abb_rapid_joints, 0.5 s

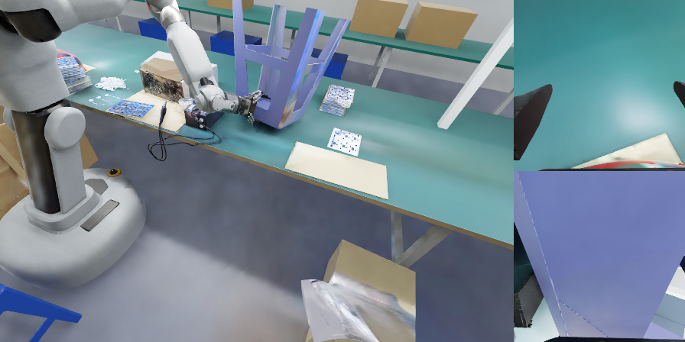R joints 39 57 165 89 84 31 61, 431 -762 75, 77 -50 -39, 40 -9 91, 98. L joints 94 -10 -67 -100 -68 35 23, 541 455 218, 77 -30 -56, -36 -93 1, 98. Camera -459 -1032 590, 69 22 -69, 37 -92 8
T_ROB_R: MoveAbsJ [39.3,57.0,165.4,88.8,84.3,31.1,60.7], vmax, fine, tool0;
T_ROB_R: g_MoveTo 98.4;
T_ROB_L: MoveAbsJ [93.6,-10.3,-66.6,-99.8,-68.2,35.1,23.1], vmax, fine, tool0;
T_ROB_L: g_MoveTo 98.4;

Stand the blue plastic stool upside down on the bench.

T_ROB_R: MoveAbsJ [34.9,57.3,164.7,91.6,83.9,33.4,65.0], vmax, fine, tool0;
T_ROB_R: g_MoveTo 98.1;
